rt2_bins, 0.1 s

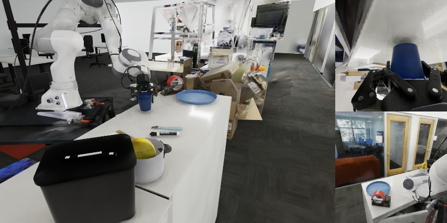R 429 -109 51, 9 -80 -60, 99 10 2, 69. Camera 496 -1098 409, 5 92 -38, 100 -5 0

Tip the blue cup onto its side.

0 131 128 130 142 129 128 168
